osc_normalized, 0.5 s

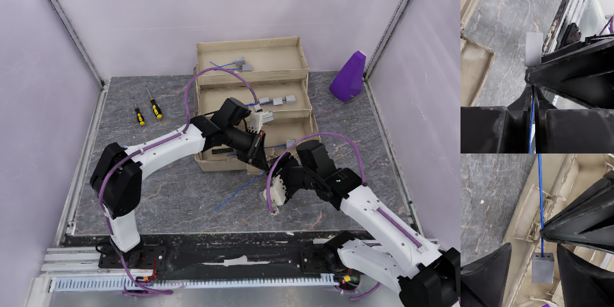R 226 -121 167, 32 67 -67, 56 44 70, 53. L 235 -96 179, -9 -83 -56, -59 -40 70, 1. Camera -166 -18 943, 50 3 -86, 2 -100 -2

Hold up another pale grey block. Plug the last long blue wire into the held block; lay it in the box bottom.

[-0.070, -0.265, 0.103, 0.036, 0.054, -0.203, -0.18, 0.188, -0.038, 0.011, 0.087, -0.264, -0.092, 1.00]
